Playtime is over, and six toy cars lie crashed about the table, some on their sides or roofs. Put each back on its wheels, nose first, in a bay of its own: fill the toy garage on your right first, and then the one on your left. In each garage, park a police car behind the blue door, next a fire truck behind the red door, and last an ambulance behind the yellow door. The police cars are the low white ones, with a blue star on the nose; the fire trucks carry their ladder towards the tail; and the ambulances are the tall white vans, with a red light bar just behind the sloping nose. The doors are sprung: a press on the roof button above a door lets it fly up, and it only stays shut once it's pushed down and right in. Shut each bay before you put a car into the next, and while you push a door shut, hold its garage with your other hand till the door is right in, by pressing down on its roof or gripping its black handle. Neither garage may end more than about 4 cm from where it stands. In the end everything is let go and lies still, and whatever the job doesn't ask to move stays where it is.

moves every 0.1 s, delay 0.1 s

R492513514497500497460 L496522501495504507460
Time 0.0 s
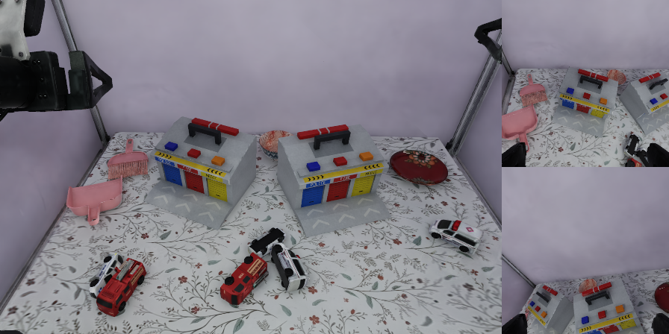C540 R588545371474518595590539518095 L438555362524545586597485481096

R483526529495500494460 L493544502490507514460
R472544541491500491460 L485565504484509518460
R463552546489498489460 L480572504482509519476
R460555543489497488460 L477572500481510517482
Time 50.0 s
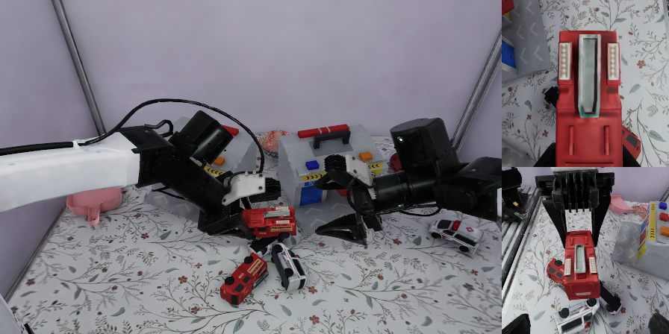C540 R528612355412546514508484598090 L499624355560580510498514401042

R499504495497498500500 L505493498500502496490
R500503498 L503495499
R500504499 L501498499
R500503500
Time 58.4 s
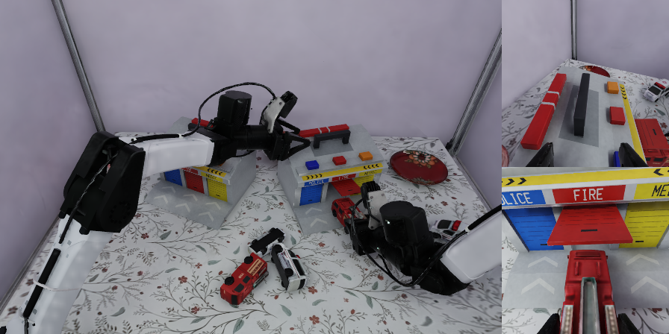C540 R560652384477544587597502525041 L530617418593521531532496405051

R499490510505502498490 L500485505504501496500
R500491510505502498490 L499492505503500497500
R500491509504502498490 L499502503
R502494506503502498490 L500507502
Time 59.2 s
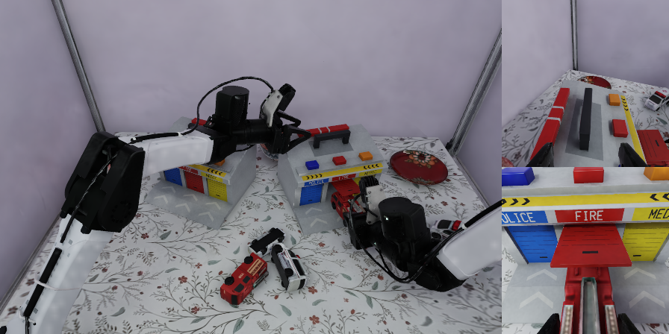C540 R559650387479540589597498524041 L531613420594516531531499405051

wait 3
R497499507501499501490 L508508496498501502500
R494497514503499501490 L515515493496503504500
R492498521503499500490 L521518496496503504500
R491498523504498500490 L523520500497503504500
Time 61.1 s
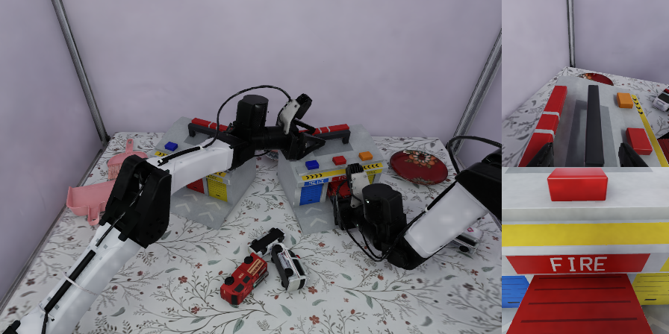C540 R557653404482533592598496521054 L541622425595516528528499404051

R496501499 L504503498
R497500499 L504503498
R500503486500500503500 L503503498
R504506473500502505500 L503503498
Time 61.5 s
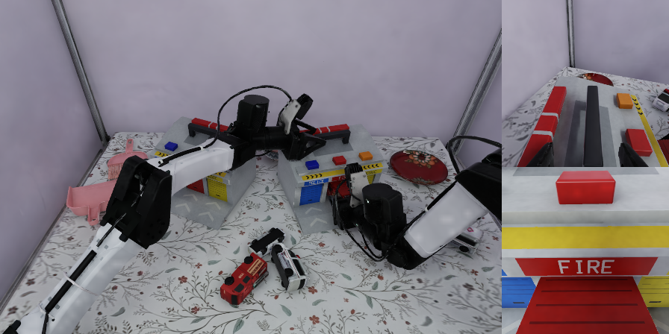C540 R556653404479533592597497523054 L542622425595517528528499404051

R508514465498502504500 L502503499
R510522460496502502500 L501503500
R507512474498502502460 L499502501
R506503486500503503460 L499502501
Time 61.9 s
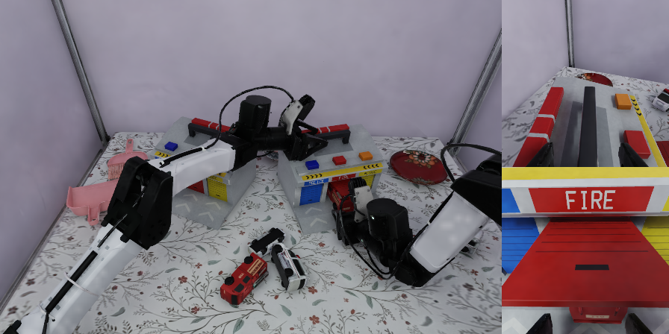C540 R557659395478537590597497525040 L542622424595517528528499404051

R505499493500503503460 L499502500
R505500494500503503485 L499502500
R505502493499503502494 L499502500
R505502493499503502500 L499502500
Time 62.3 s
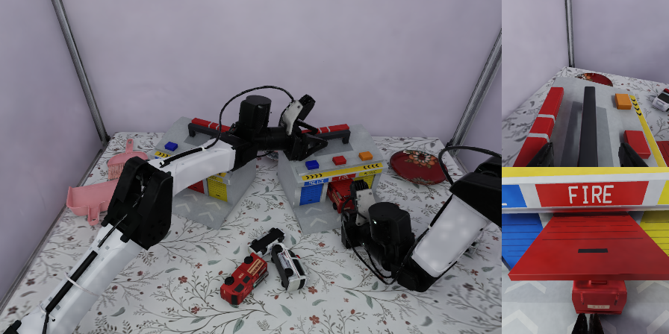C540 R557658395478535591597498524000 L542622424595517528528499404051

R504503494 L499502501
R502500496 L499502501
R498500509499499499500 L499502500
R495502522499498498500 L499502501
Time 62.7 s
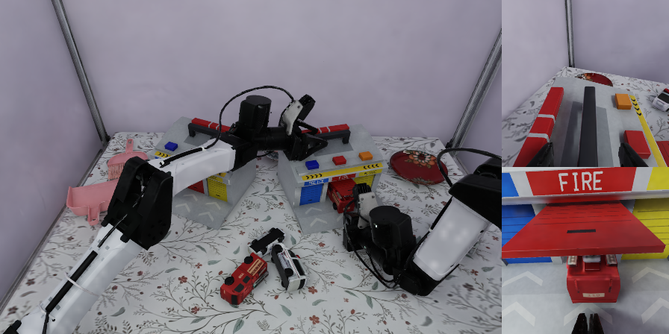C540 R559659393480536591598500522000 L542622424595517528528499404051

R493502531500498498500 L499502501
R490504537500497498500 L499502501
R493512535498497496500 L499502500
R493516533497497495500 L499502500
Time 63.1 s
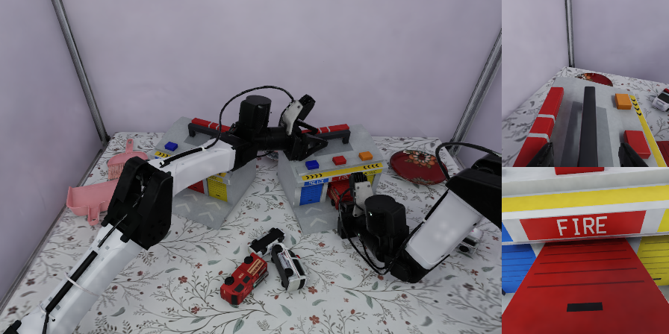C540 R556656402480532593598502521000 L542622424595517528528499404051

R493514532498497495500 L500502500
R493511530499497496500 L500502500
R496512521498497495500 L500502500
R498512512498497495500 L500502500
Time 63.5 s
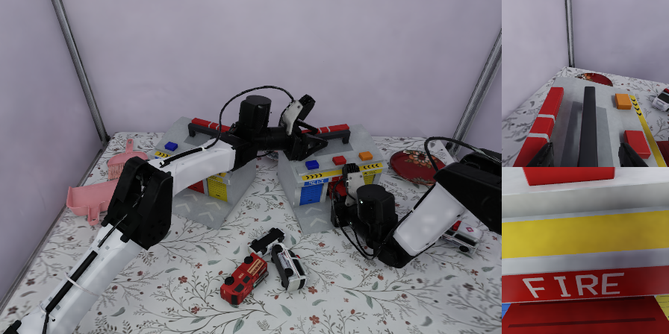C540 R554656411480530593598502521000 L542622424595517528528499404051

R500507499499499496500 L500502500499500500460
R501501490501500497500 L500502500499500500460
R508504469497500496500 L500502500499500500463
R515505450494501495500 L500502499499500500486
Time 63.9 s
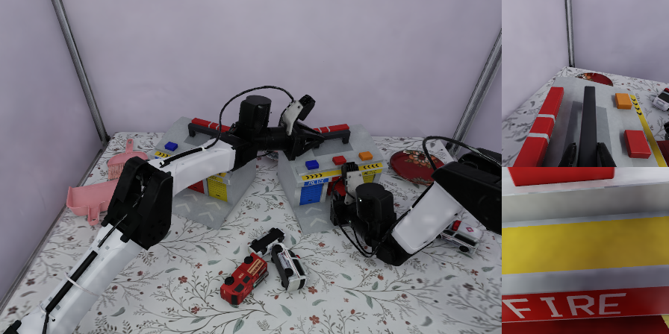C540 R555658410480531593598501520000 L542622425595517528528500404015

R518498439490500493500 L500502500499500500486
R519489440489500492500 L500502500499500500486
R515473451490499493500
R511464458491498494500
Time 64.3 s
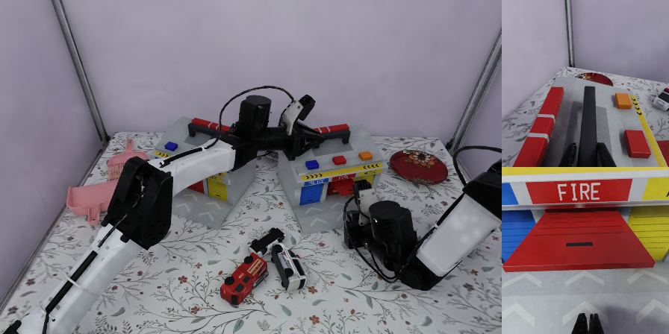C540 R560656391481539590598498521000 L542622425595517528528500404015

R501446491497498500500
R493435518502498504500
R493466535499499500500
R492494541496499497500
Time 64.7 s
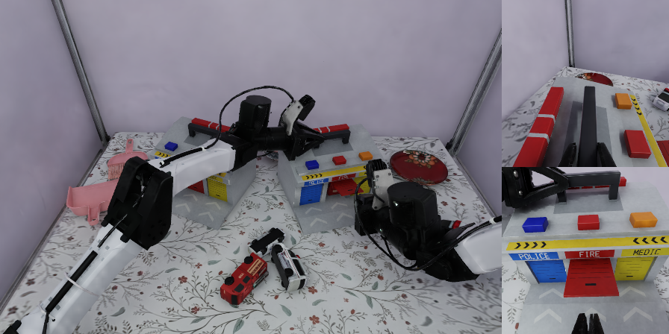C540 R558631391478532592597502522000 L542622425595517528528500404015

R497515526494499494500
R498527512492498493500
R499518503494497494500
R498507503497497496500
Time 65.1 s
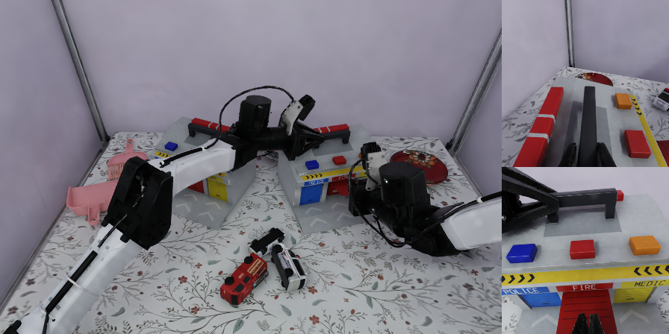C540 R558634396480536591598502520000 L542622425595517528528500404015

R498506503497497496500
R498505503497497496500
R498504504498498497500
R498503503499498498500
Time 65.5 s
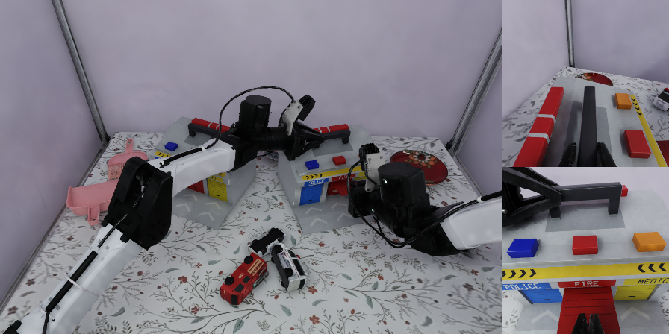C540 R557635396479538590597500523000 L542622425595517528528500404015

R500503502
R501503501
hold
hold
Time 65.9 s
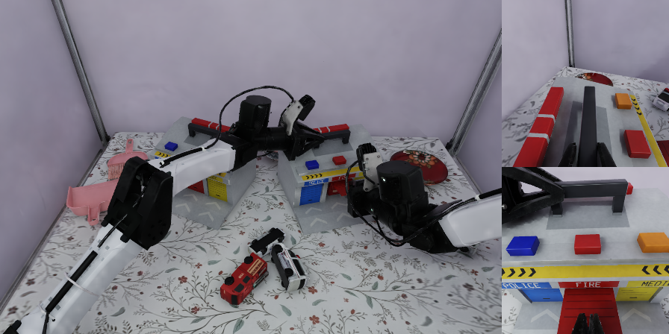C540 R557636397478539590597499524000 L542622425595517528528500404015

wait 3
R501504503504502501500 L499535492490500507490
R502508506507502502500 L498569485481501514490
R502519506508502502500 L498591477476502518490
R504527504507503501500 L498611470471503522490
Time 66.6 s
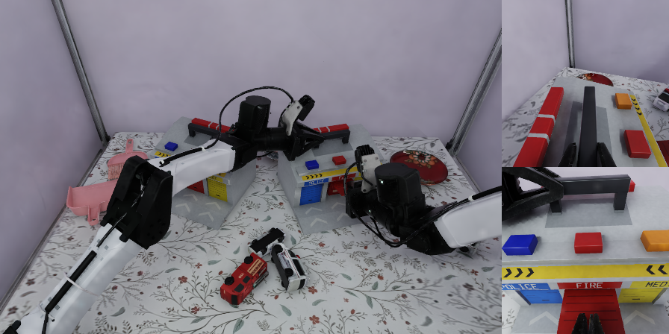C540 R556638398478537590597499524000 L542622424595516528528500404014

R502526506508502502500 L498623465468505524490
R498522511509501503500 L499635460465506526490
R497525515509500503500 L502632454465509525490
R496530518508499502500 L505630448465512524490
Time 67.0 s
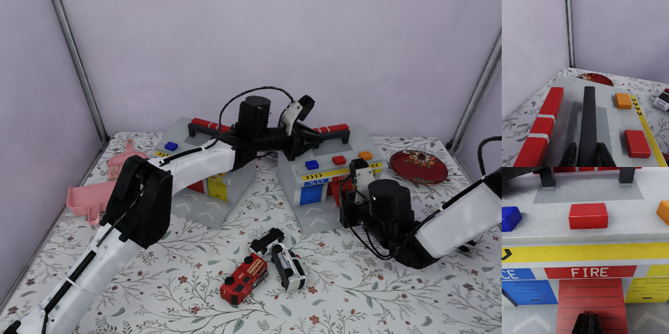C540 R556650401478532592597499523000 L542622424594517528529500404014

R495525522507499502500 L506628446465513524490
R494517524506499502500 L508627443465514523490
R494503523506500503500 L508627443465514523490
R494498520505500503500 L507627443464514523490
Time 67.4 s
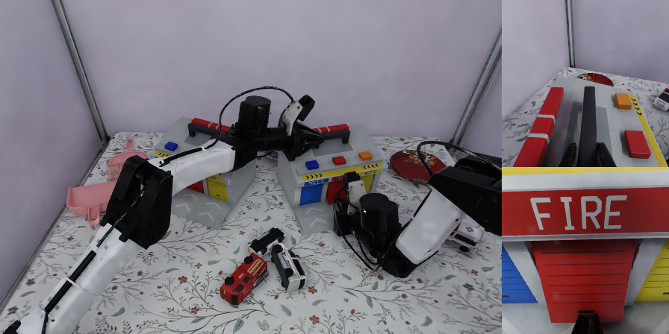C540 R555660407479530593597498523000 L542622424594517528529500404014

R496499514503500502500 L507626444465514523490
R499500506 L508626444465514523490
R500501502 L508626443465515523490
R500501502 L508627443464515523490
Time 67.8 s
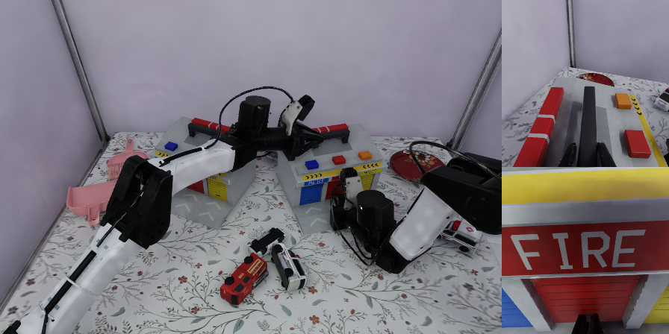C540 R554659410479527594598499522000 L542622425594517529529500404014

R500501502 L508627442464515523490
R500501502 L508627442464515523490
R499501502 L508627442464515523490
R500501502 L508627443464515523490
R505510479495500497500 L508595460474510517490
R510519455489499494500 L507563478484505511490
R524524438475498489500 L504535488490502507490
R537527428461496484500 L500507499496499502490
R540490451458498486500 L499496502499498500536
R540453473461499491500 L497486505501498499536
